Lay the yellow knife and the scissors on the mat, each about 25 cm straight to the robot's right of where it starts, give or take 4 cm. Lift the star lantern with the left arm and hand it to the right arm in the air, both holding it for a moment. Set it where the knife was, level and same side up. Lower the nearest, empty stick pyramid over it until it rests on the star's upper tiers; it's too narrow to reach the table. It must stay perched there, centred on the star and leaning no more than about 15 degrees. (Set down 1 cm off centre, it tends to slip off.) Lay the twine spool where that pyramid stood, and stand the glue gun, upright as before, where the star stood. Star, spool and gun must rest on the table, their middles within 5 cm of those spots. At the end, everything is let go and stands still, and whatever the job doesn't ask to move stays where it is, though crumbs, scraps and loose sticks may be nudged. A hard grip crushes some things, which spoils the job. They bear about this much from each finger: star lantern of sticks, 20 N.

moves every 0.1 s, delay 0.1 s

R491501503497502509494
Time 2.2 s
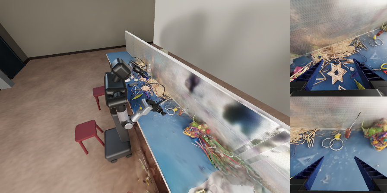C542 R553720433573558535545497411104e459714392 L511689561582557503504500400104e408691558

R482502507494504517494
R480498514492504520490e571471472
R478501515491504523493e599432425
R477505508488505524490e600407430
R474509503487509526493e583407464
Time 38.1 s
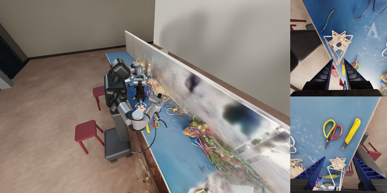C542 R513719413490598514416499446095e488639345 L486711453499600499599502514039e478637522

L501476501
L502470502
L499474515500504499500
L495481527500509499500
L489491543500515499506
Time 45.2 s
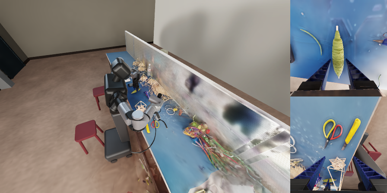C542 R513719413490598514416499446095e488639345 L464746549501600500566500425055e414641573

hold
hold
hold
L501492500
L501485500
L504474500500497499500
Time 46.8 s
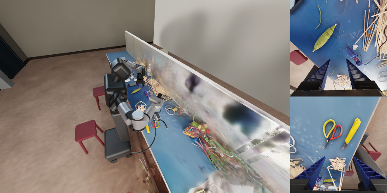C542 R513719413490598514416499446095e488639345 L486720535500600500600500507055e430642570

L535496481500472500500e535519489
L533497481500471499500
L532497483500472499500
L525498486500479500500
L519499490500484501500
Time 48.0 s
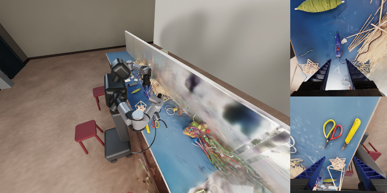C542 R513719413490598514416499446095e488639345 L505720524500600500581500559051e449649562

L500531497
L500535497
L498523499
L498516500
L501517500
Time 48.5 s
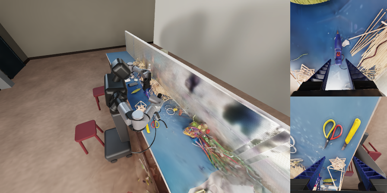C542 R513719413490598514416499446095e488639345 L506732523500600500580500560051e450654561

L498516500
L499510500
L500505500500499500460
L499503500500499500460
L500501500500500500463
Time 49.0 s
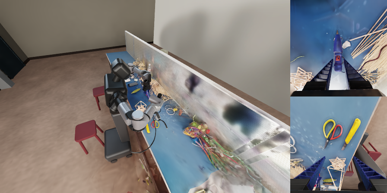C542 R513719413490598514416499446095e488639345 L505736523500600501579500561021e450657561

L499501500500500500479
L499501500500500500479
L499501500500500500479
L500495500
L500489500
L501478500
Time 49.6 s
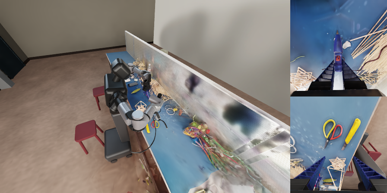C542 R513719413490598514416499446095e488639345 L505735523499600501580501561021e450656561

L502471500
L503480500
L503492500
L501498500
L501498499
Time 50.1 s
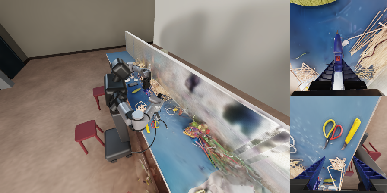C542 R513719413490598514416499446095e488639345 L505728523500600501579500561021e449652562

L501498499
L501498500
L501498500
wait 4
L499499509500504500490
L498498519500508500490
L496499531500510500490
L495499537499513500490
L494498548500516500490
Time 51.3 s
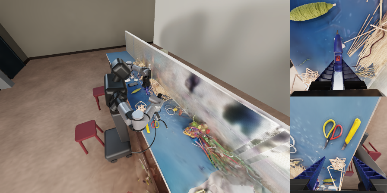C542 R513719413490598514416499446095e488639345 L504727534500600500589500545021e444651565

L494498554500518500490
L493500555500518500490
L494501553500517500490
L495512540500510500490e491509503
L497523527500504500490e495515501
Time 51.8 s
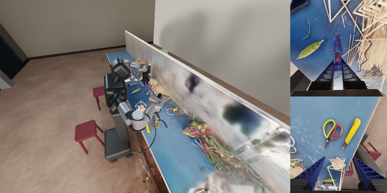C542 R513719413490598514416499446095e488639345 L501727558501600501599499515021e437649568

L496526511
L499520504
L499515500
L498511501
L498506501
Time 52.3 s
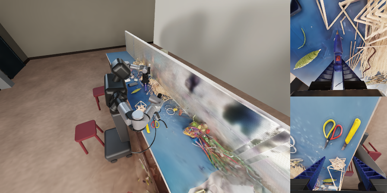C542 R513719413490598514416499446095e488639345 L501735563501600500599499512021e436653568

L498504501
L499503501
L499503501
L499503500
L499503500
L499502500
hold
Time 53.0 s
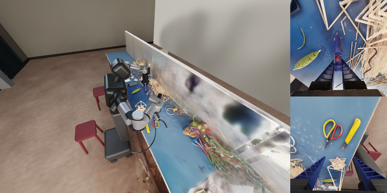C542 R513719413490598514416499446095e488639345 L500736563500600500599500512021e436654568

hold
L500501500500500500535
L500501500500500500535
L499500500500500500528
L500500500500500500509
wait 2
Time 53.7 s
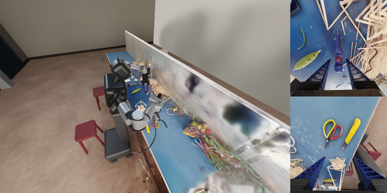C542 R513719413490598514416499446095e488639345 L500737563500600500599500512055e436653569

hold
L500493500
L500486500
L501474500
L502467500
L500459498
L496453495
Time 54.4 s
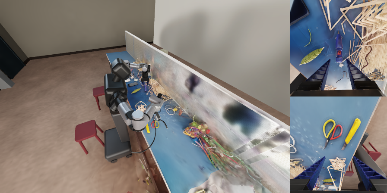C542 R513719413490598514416499446095e488639345 L499724563499600500599501513055e434648569

L491458491
L486467488
L486477489
L490482492
L495490495
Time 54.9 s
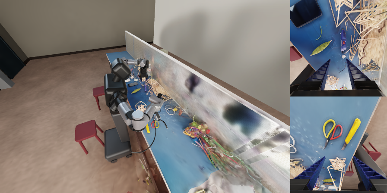C542 R513719413490598514416499446095e488639345 L493709558500600500599500513055e430641570

L499496498
hold
hold
hold
hold
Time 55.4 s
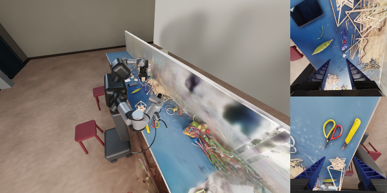C542 R513719413490598514416499446095e488639345 L493708558500600500599500512055e429640571

hold
hold
hold
hold
hold
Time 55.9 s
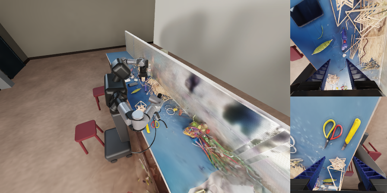C542 R513719413490598514416499446095e488639345 L493708558500600500599500512055e429640571

hold
hold
hold
hold
hold
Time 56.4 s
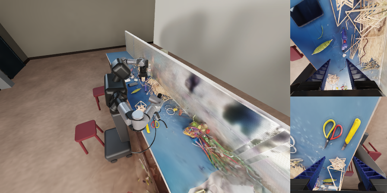C542 R513719413490598514416499446095e488639345 L493708558500600500599500512055e429640571

done
